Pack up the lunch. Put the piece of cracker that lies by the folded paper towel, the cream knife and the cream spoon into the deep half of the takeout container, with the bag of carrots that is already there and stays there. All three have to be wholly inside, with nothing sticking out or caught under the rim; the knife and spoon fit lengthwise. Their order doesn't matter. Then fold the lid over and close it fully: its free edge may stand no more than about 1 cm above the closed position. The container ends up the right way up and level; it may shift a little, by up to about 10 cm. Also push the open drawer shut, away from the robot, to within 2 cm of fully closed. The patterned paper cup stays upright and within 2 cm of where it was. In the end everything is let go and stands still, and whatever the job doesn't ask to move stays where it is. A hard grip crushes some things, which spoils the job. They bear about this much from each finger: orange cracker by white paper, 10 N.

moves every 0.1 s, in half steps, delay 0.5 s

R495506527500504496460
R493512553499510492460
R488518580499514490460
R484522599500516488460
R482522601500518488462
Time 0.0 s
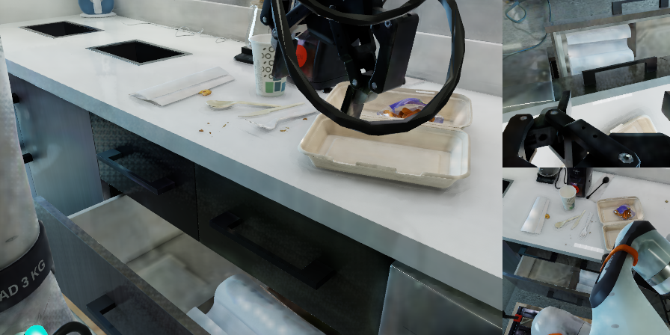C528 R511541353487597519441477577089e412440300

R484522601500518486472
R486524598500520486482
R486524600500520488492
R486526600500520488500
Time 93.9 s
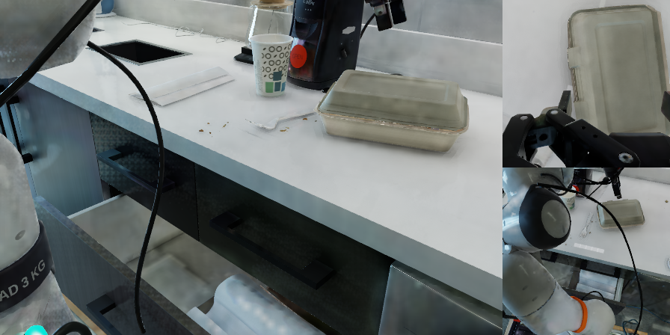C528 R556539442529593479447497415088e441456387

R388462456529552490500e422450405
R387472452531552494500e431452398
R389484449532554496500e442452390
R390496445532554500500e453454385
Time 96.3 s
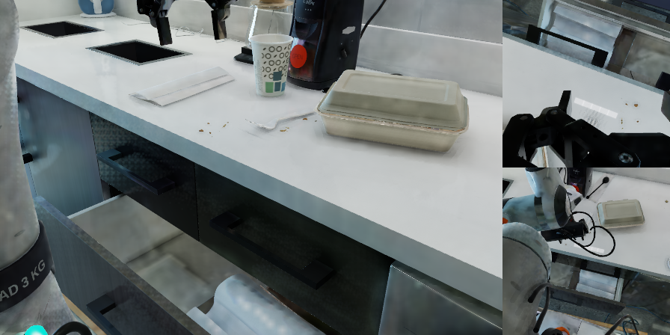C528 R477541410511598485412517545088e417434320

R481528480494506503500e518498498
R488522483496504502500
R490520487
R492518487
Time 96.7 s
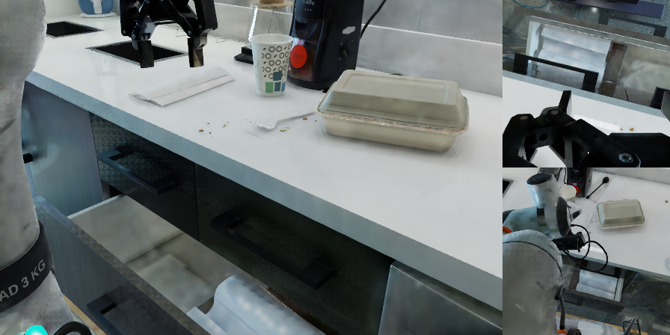C528 R469549404506598482417515554088e422433316

R492518487
R492518487
R493516489
R495512493
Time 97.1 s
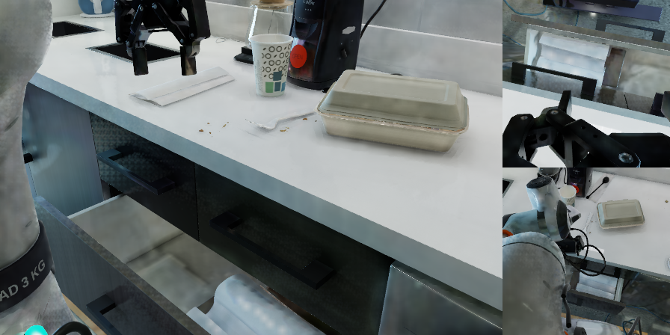C528 R468550403505598481418515555088e423433316

R498506496
hold
hold
hold
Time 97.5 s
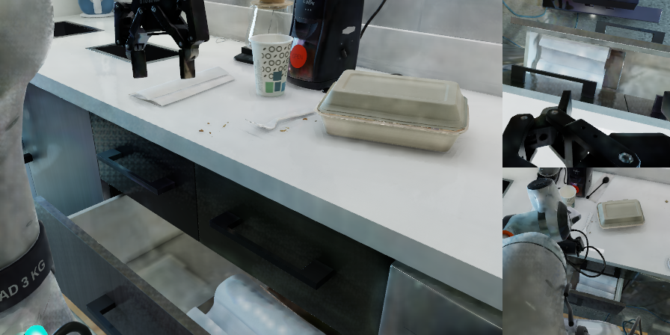C528 R468551402504598480418515556088e424433316

hold
R489522495500502498460
R479548491498504496460
R466572484495506495460
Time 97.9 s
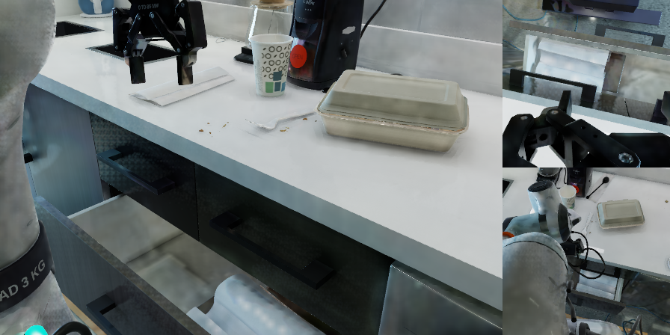C528 R467552401504598479418515556088e424433316

R459588479493506493460
R457592479493506493460
R470566486495504495460
R470566486495504495460
R470568488495506495467
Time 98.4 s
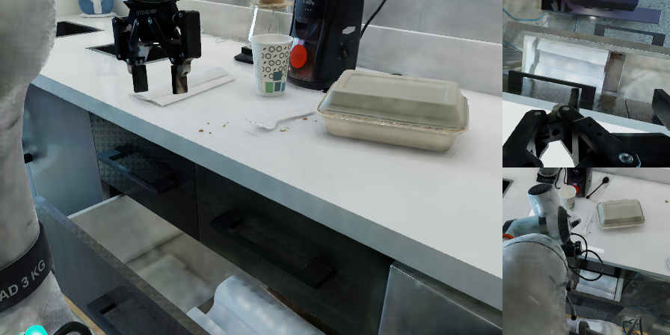C528 R466555401504598479419515557069e425433317

R464580484495506493477
R470564486495504495487
R468568486495504495500
R468572486495506495500
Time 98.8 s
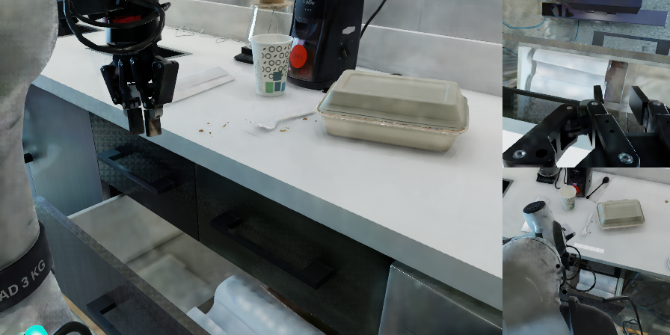C528 R460568398507597477422520559023e427432323

R464582484495508495500
R472566485496506497500
R470572486494508499500
R470576486494508497500
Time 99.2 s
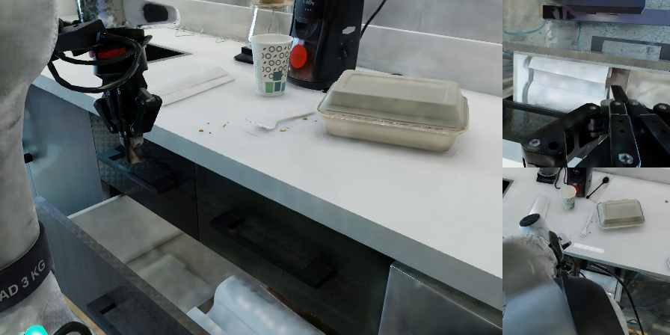C528 R456577396509596475424523560000e429431329

R464586484494508497500
R468568490496508500500
R465572492494510501500
R468576498494510499500
